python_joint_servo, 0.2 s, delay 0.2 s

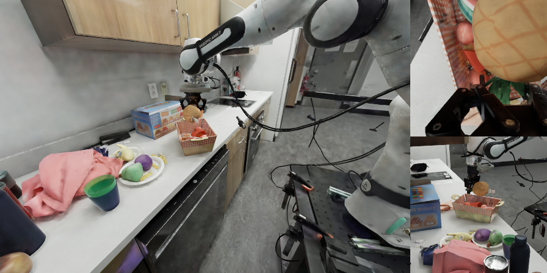R joints -3 37 -15 -76 10 117 44, 730 -183 154, 10 -2 -100, 88 46 8, 50. Camera 375 467 399, 36 -81 -46, -92 -39 -4
arm.servo_j([-0.059, 0.642, -0.261, -1.330, 0.175, 2.047, 0.765])
arm.gripper.move(0.050)

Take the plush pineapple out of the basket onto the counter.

arm.servo_j([-0.059, 0.647, -0.263, -1.319, 0.171, 2.042, 0.770])
arm.gripper.move(0.010)
